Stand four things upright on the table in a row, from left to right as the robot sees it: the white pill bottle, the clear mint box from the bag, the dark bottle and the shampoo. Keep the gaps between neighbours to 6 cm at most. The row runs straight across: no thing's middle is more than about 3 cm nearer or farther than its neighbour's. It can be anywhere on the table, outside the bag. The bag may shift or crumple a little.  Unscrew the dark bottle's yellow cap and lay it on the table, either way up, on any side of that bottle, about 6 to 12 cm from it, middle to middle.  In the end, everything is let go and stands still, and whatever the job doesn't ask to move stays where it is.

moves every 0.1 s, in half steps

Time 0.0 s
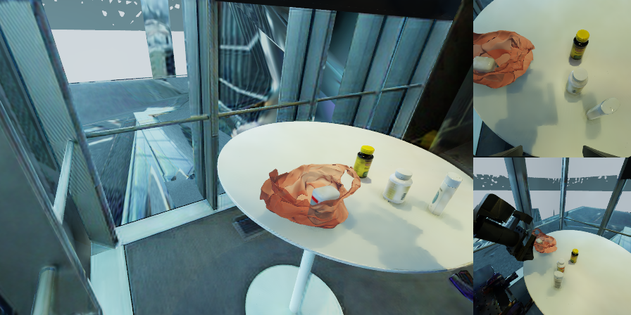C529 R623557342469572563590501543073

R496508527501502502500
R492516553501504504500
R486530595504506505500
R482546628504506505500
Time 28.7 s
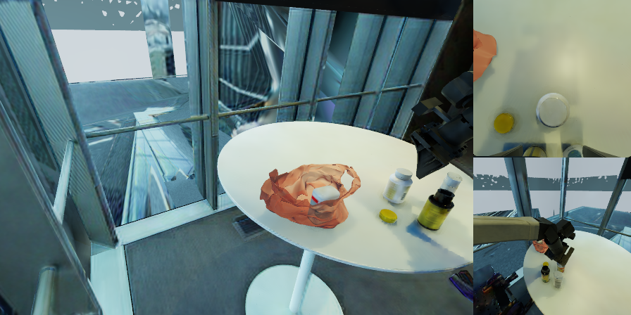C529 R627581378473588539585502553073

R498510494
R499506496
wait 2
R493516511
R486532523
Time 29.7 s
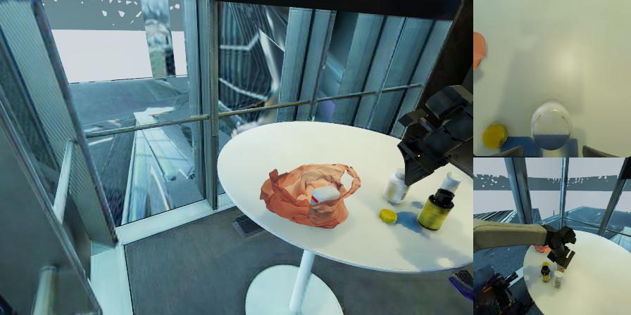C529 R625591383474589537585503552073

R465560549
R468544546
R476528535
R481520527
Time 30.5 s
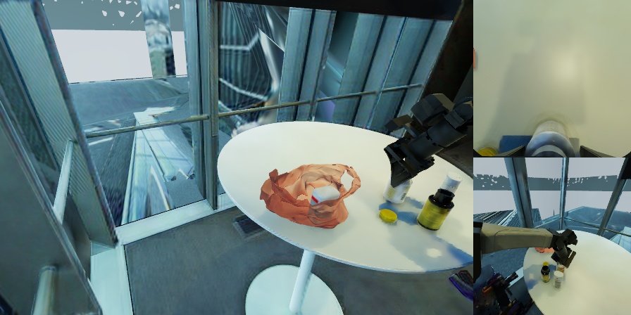C529 R621596389474588539585502552065

R491522505497498499474
R492514502497498499477
R494504502500498500487
R498504501500500500488
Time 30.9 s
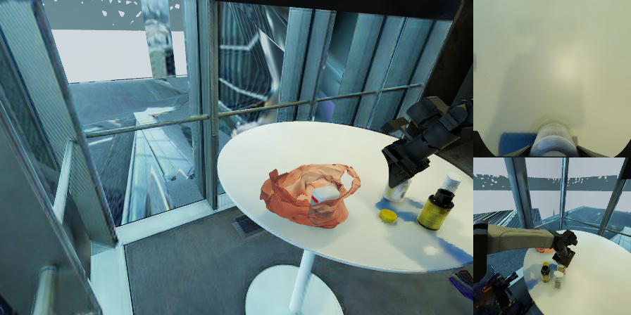C529 R620598389474588539585502553053

R501504497498500501488
R501504497498500501488
R501486497
R501466497
R501446497
R502428493
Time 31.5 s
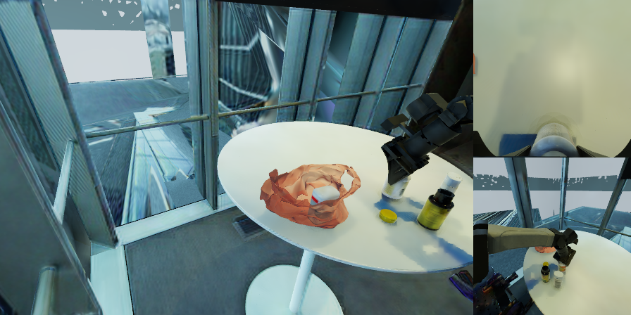C529 R620594391473588540585502553053

R505442488
R507466481
R509488474491500497490
R509492474491500497490
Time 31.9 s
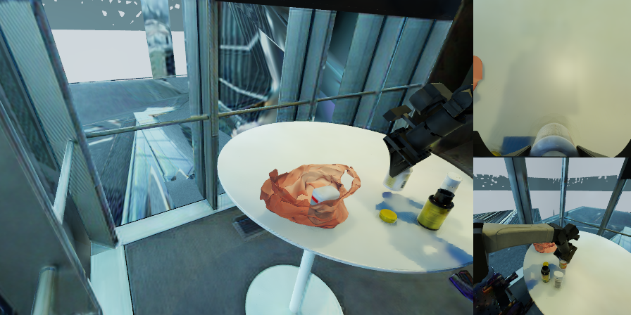C529 R620590391473588540585502553053

R506490479493500498490
R504488486
R503486495
R500484500
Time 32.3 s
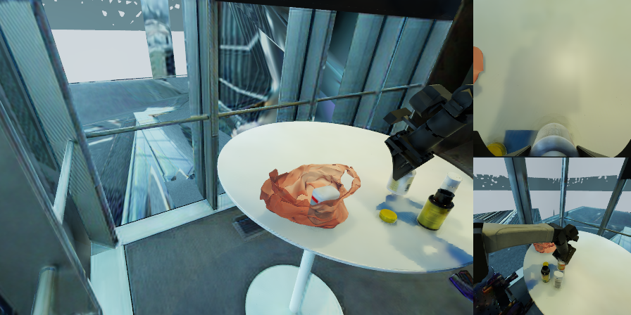C529 R620590389474590536585503553053

R499484503
R499486503
R499488503
R499488503
R499488503
R499488503
R499490503
R499490503
R499490503
R499490503
R499492503
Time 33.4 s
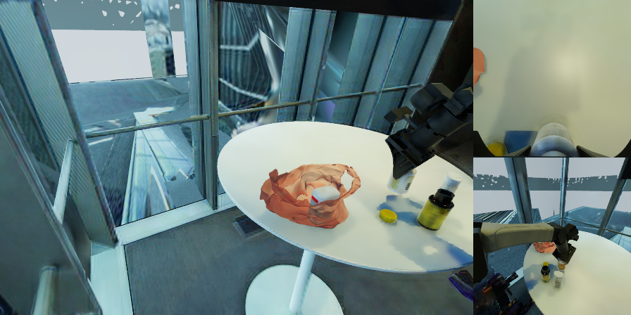C529 R620589389474589537585503553053

R499494503
hold
hold
hold
R483494478500496500490
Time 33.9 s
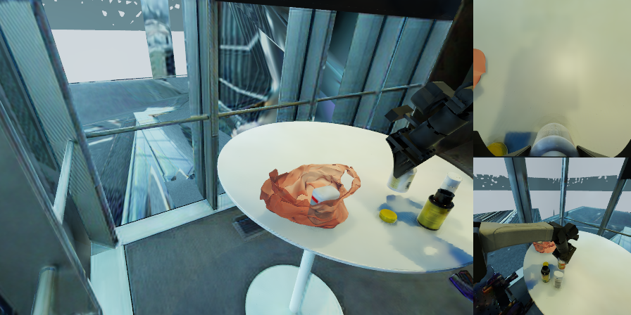C529 R620588389474589538585503553053

R466486454500494500490
R441478414500490500490
R424476388500488500490
R415484378500486500490
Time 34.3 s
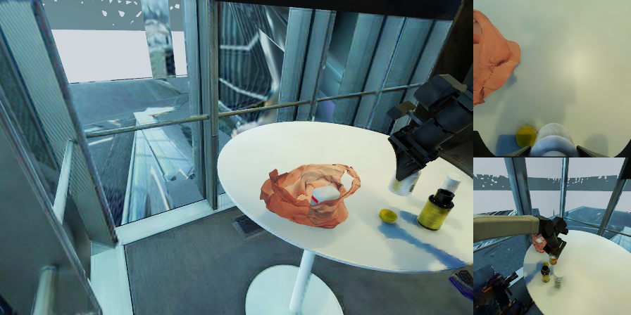C529 R610582375471589536581503559053

R414494383500488500490
R420512387500490500490
R424524388499492498490
R427540391499494496490
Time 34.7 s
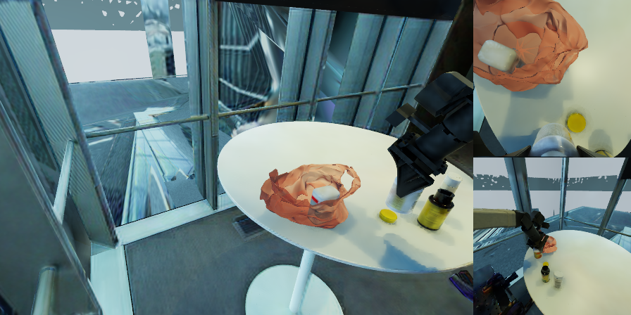C529 R595579353467588533574503568053

R427548397499494498490
R452572434
R475592468
R496596499502508499490
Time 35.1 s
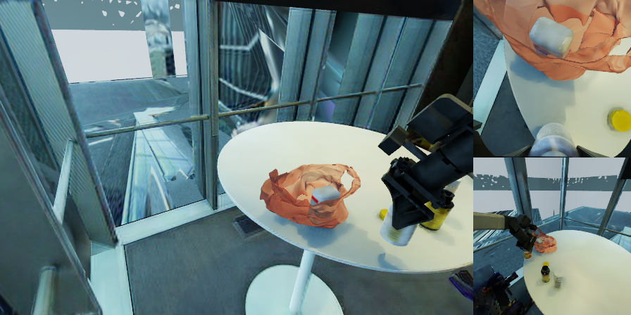C529 R586587339465589529570504572053

R505590517504510499490
R500574519504506499490
R500570519504506499490
R502562514
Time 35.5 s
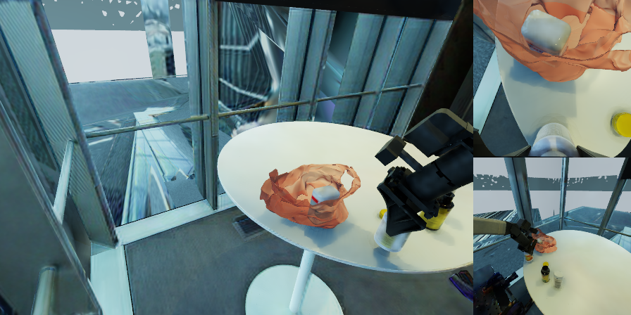C529 R585591340464587533571503570053

R509562508498504494490
R512558505496504493490
R514556504495504491490
R515556501495504491490
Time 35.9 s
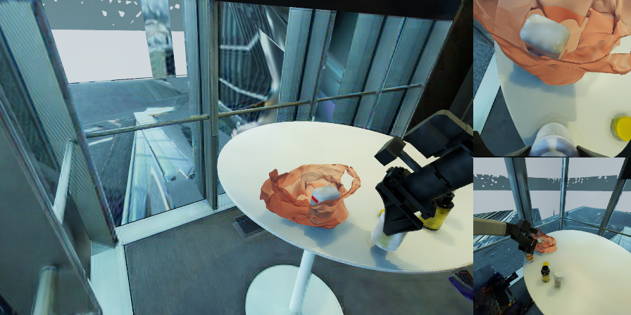C529 R585592341463586534571503570053

R515558501493504492490
R515552500493502492490
R510536499496502493490
R506512504
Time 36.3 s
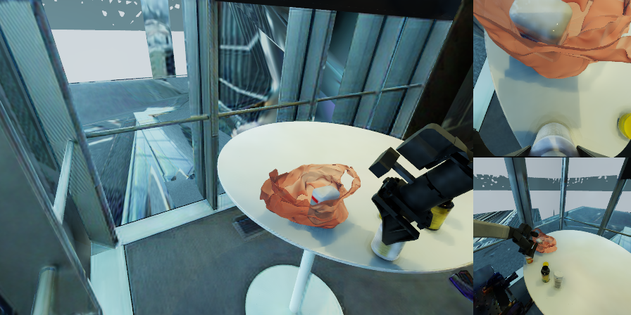C529 R586598340466588532572502570053

R504506505
R505506503
R505504503
R504504501
R504506501
R504504501
R504506499
R504504499
R504504499
R504504499
R504504499
R504504499
R504504499
R504504499
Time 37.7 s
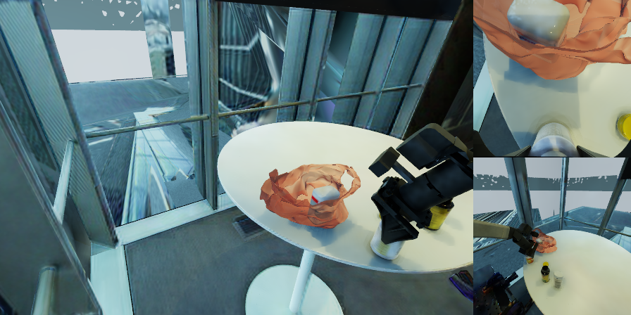C529 R586598341466588533572502569053

R504504499499500498521
R504504499497500499521
R504504499497500499517
R495492497
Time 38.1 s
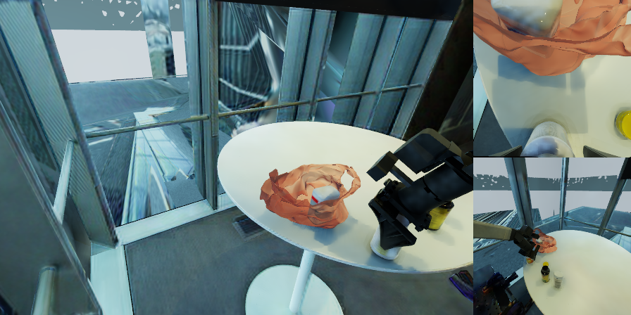C529 R588601341469589533573501568074

R490482495
R490482495501496504500
R490482495
R491482497
R504462486
R515440476
R531410461
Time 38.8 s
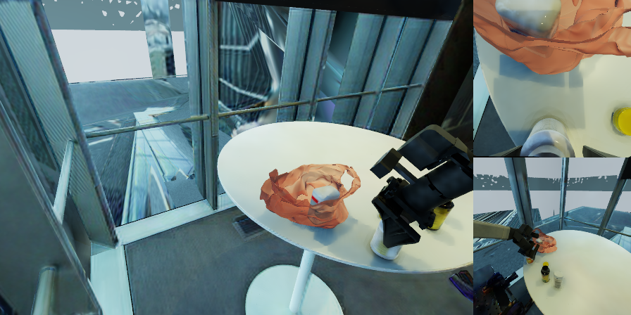C529 R589597340468589533573501568073

R542392449
R534386456499504503500
R520390464498510501500
R473400502501520504500
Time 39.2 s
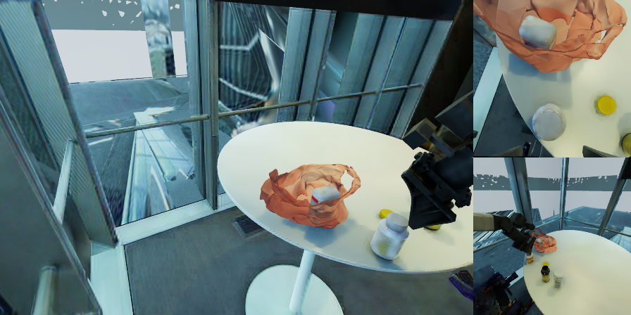C529 R591578337465586537574501567073

R439408532506530506500
R411434556509540508500
R402474569508548506500
R407518572507554502500
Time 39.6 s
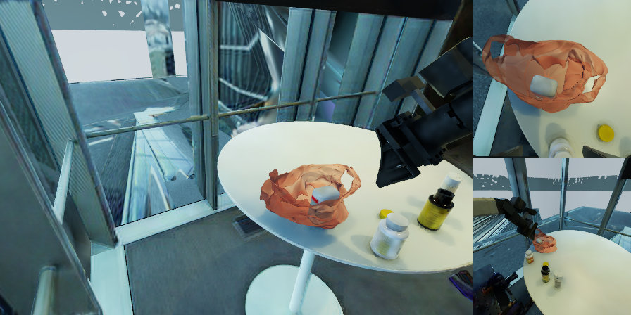C529 R575564347464579550583503555073

R408538573509556501500
R419540568511552501500
R430538562511546503500
R463526537506534500500
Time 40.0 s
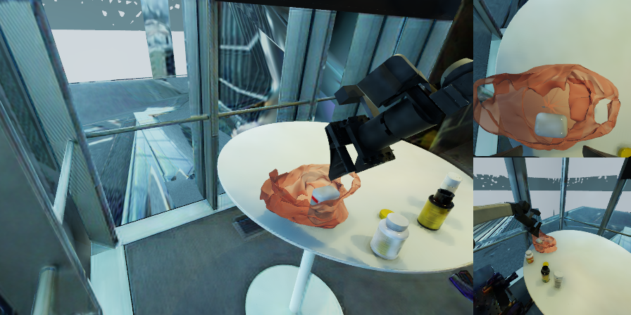C529 R560569358474575561593502537073

R491516518504522499500
R507512502501514496500
R506510498499510496500
R503510497499506496500
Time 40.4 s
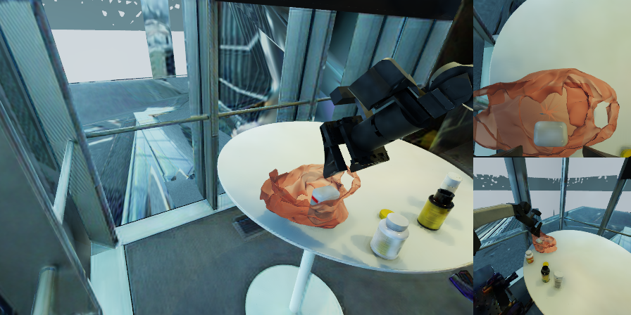C529 R560570360478574564595502531073

R503510495497506497500
R499510496
R497510497
R497512497
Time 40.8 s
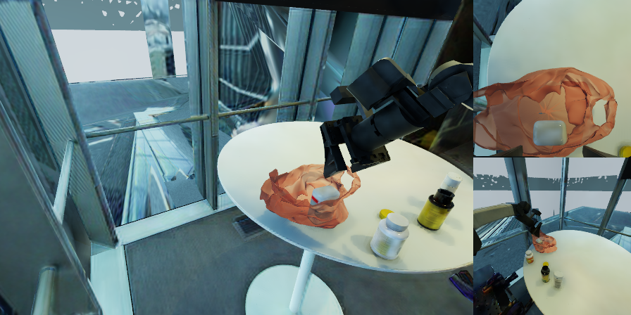C529 R560570360480574564596501529073

R499510498
R500506500
hold
R499496503
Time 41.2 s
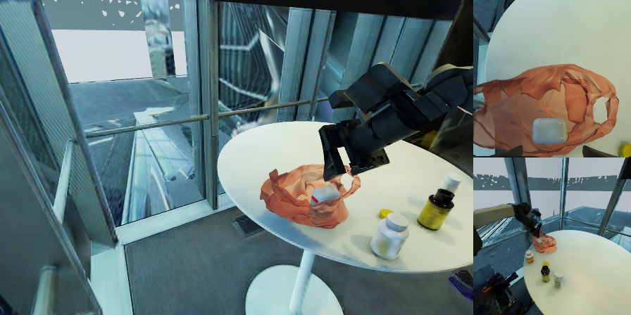C529 R560571359481575563596501529073

R499496503
R499496503
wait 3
R498510501
R494520500500498500500
R492532502497498499500
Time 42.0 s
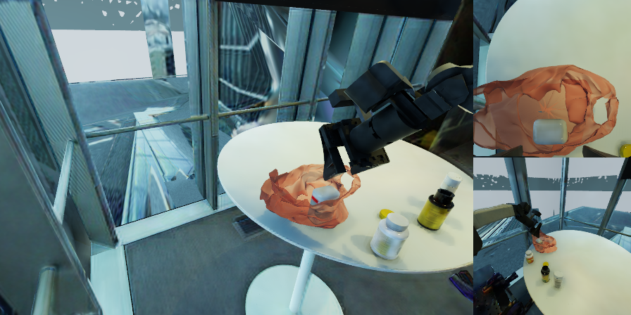C529 R560571359480575563596501529073

R489544506495498497500
R488554510493498498500
R488558514491498499500
R487550517490498501500
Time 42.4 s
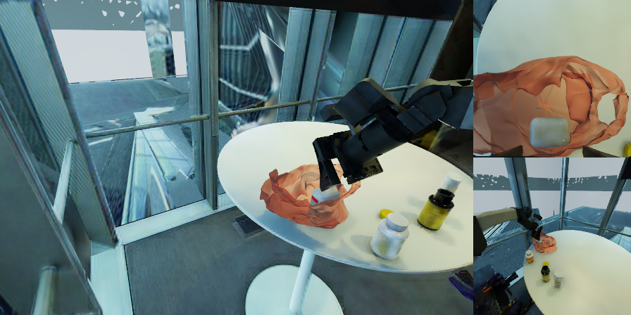C529 R559580360484578560596497529073

R481540519490496503500
R483534520489496506500
R491536518489498504500
R499540515488498502500
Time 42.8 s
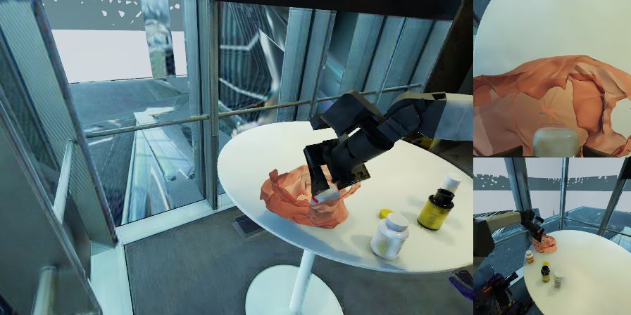C529 R556585363484580558596498529073

R498546513488496502500
R497548509487496500500
R495546512488496502500
R495530510490496503500
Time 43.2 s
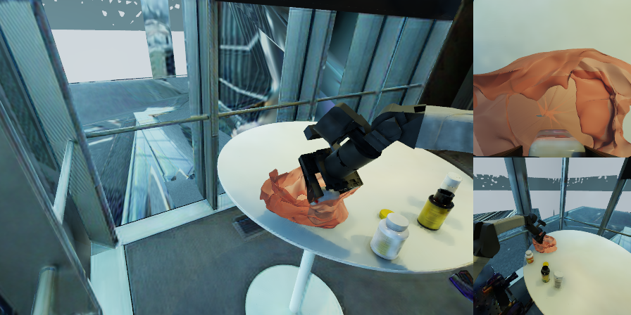C529 R556592365485582555596498529073

R499516504492496502500
R501504502495496504500
R500500500495496504500
R500502500495496504500
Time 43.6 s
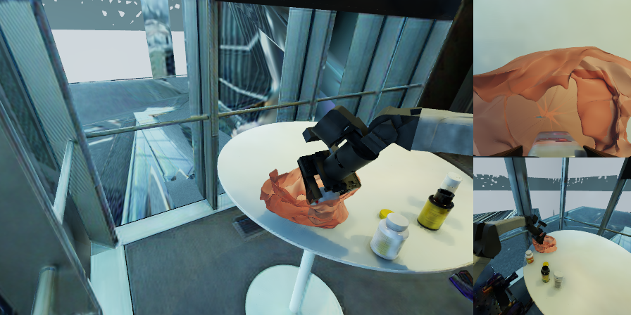C529 R556594365485582555596499529073

R500502500495496504500
hold
hold
hold
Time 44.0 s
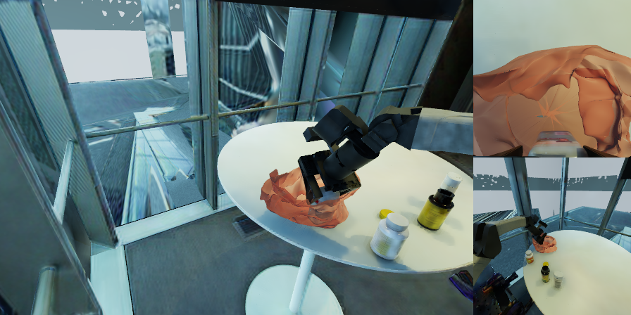C529 R556594365483583553596501529073

hold
R502500499498498501471
R502500499496496501471
R502476499503498503484
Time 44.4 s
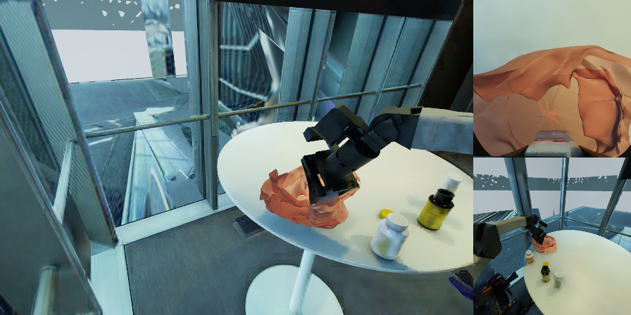C529 R556594365482584552595502530056

R503452501510498505488
R503414503519500507488
R501378504526500510488
R498344507536500516490
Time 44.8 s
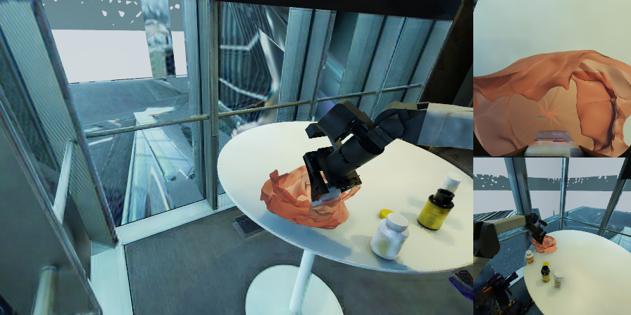C529 R557589365481582553595502532056

R499324509543502516490
R500330513543504516490
R491348511541504516490
R490390507531504511490
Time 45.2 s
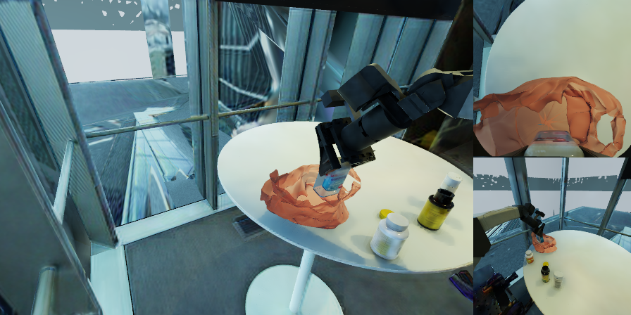C529 R558572366477574564595502532056

R490416507524504509490
R490430507520504510490
R492436507518504509490
R493440504518504509490
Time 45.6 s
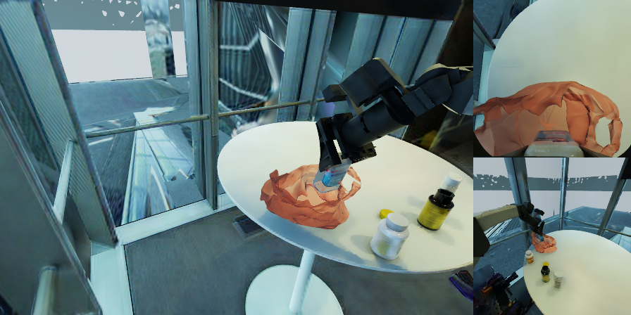C529 R558570367477572566595501532056

R493440504518504509490
R490442503516502510490
R492450502513502508490
R495466504509500508490
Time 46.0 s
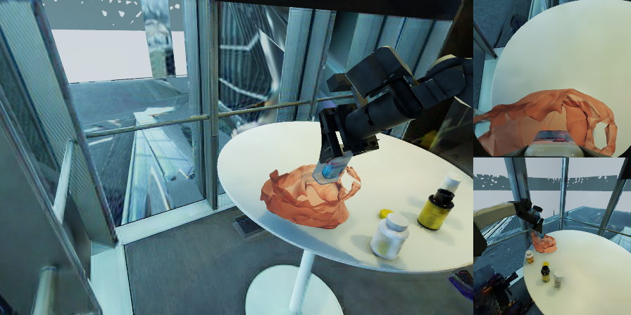C529 R557563367476567570595502531056

R499486504
hold
R502514499
R504520499494500496490
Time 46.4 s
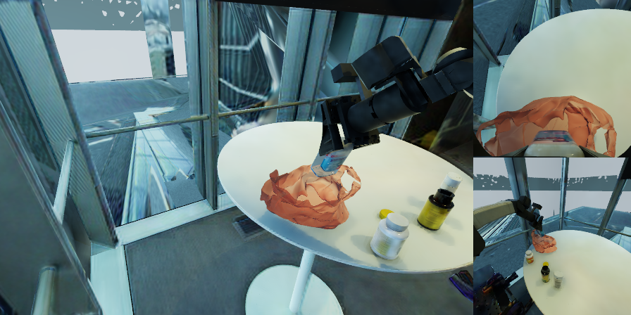C529 R556560367474564572595504531056

R504520499494500496490
R506520498494500496490
R503520497494500496490
R503520497494500496490
R503518497496500495490
R503518497496500495490
R503518497496500495490
R503518497496500495490
R501516497
R500514500
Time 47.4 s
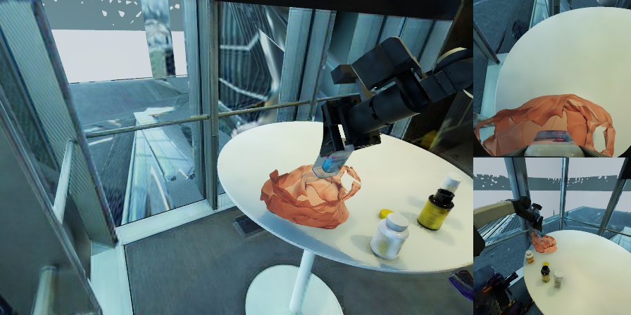C529 R556561367474565572595503531056

R500512500
R498510501
hold
hold
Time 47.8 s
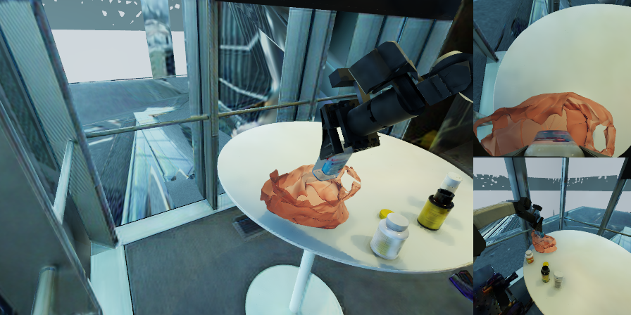C529 R556562367475566571595502531056

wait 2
R520476496496496499490
R539454492491494497490
R585450477484488497490
R626450468480486498490
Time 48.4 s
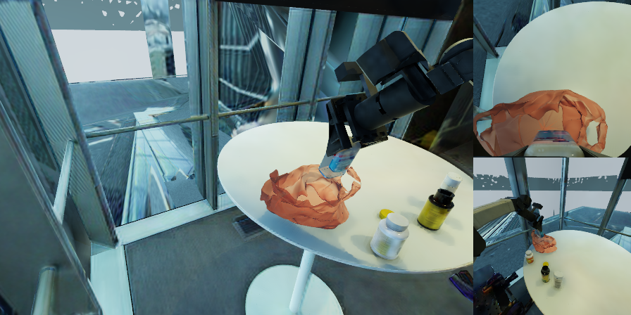C529 R562560365476570567594501533056

R666470453477484495490
R669456450483482499490
R655454446487478504490
R642464446487476506490
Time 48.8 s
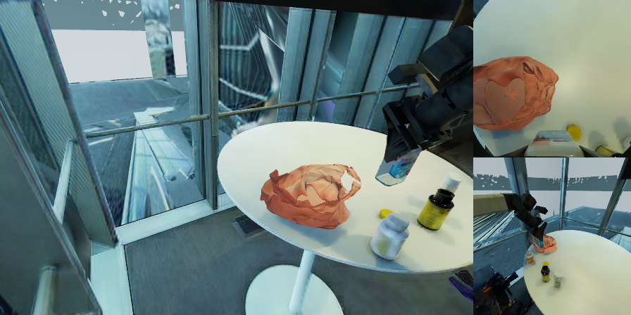C529 R592559360480580557594499535056

R614516451487476504490
R593564456486476502490
R543604470491478505490
R501616489501480508490
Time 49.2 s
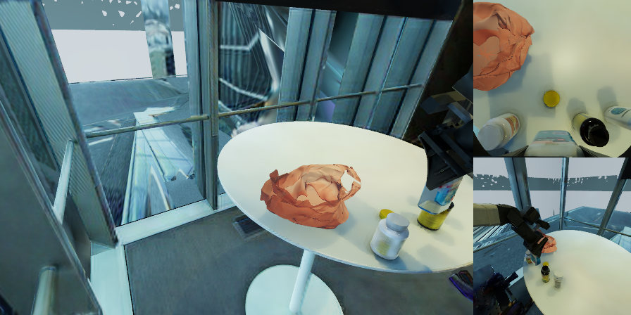C529 R611575351482589543592499540056

R474592510511484515490
R464566524519488519490
R462544533524490522490
R464540532521492521490
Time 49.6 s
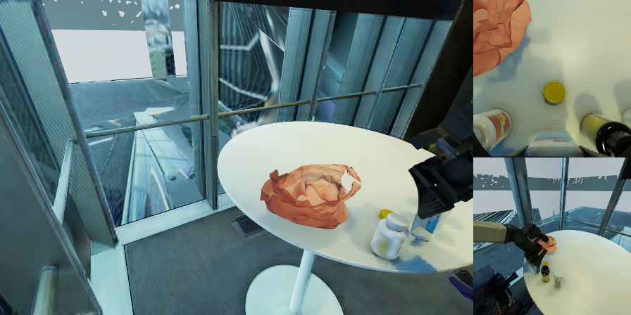C529 R611591350480588542590500543056

R469530527516494518490
R470522524513494515490
R473508521512494513490
R478502516510494512490
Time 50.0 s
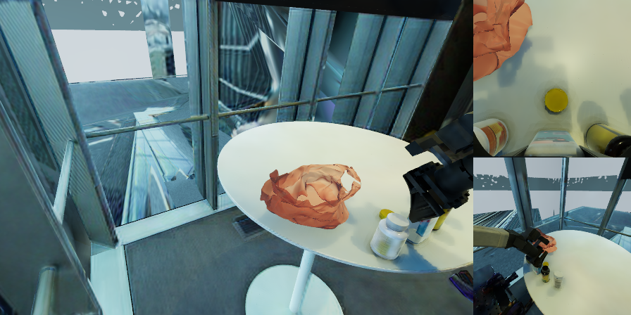C529 R610594352477586546590501543056

R482502508507496510490
R485502505505496509490
R487502504505496509490
R488502502502496508490
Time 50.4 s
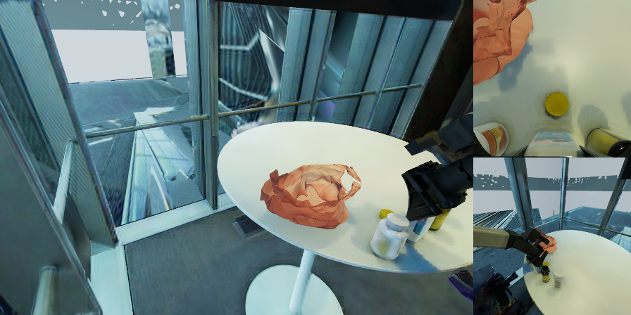C529 R609594353476585547590501544056

R490502501502496508490
R491502499502496506490
R492502496
R492502494
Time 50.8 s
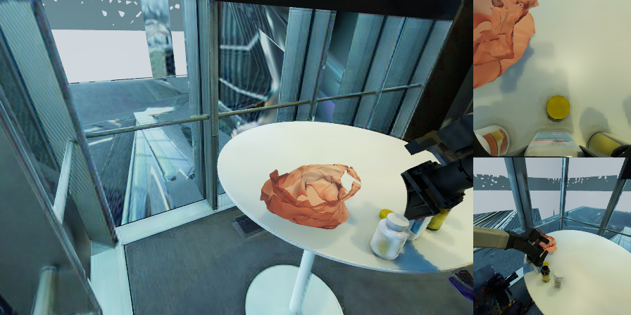C529 R608594354475584549590502544056

R496502495
R498504494
R498504492
R498504492
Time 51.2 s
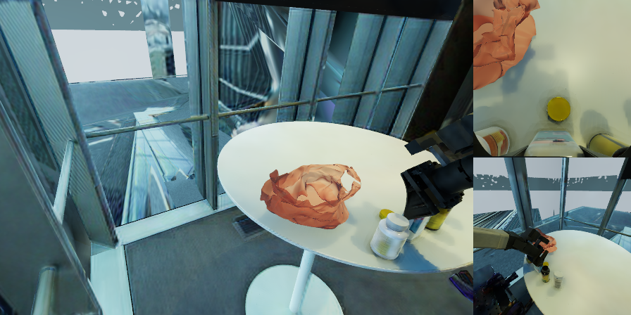C529 R608594354474583549589502545056

R499504492
R499502492
R499504492496498501519
R499502492496498501519
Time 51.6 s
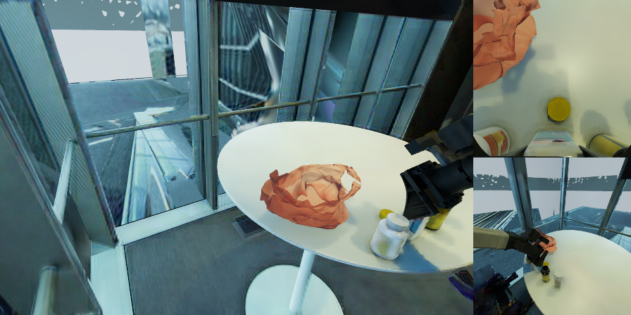C529 R608595353473583548589502545067

R499502492496498501515
R500496500
R501492502
R501492504
